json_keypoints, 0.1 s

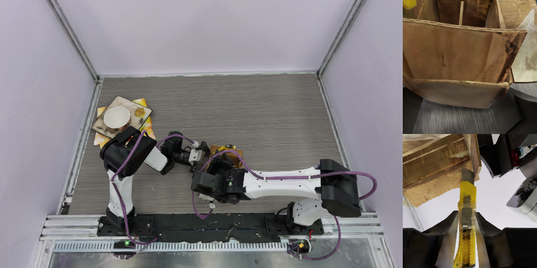R 208 -42 168, 78 11 -62, 19 90 39, 24. L 219 -21 36, -20 -96 -18, -97 23 -11, 81. Camera -171 -2 956, 51 3 -86, 0 -100 -3
{"right": {"points": [115.4, -54.6, 242.4, 204.4, -61.5, 159.2, 212.6, -21.9, 176.3]}, "left": {"points": [243.5, 95.0, 57.4, 170.3, -9.2, 30.7, 267.7, -31.9, 41.5]}}

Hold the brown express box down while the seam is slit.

{"right": {"points": [113.7, -42.2, 241.4, 203.5, -40.6, 161.2, 207.4, -22.3, 168.4]}, "left": {"points": [243.4, 95.0, 57.3, 175.0, -10.3, 31.1, 262.6, -30.7, 40.8]}}
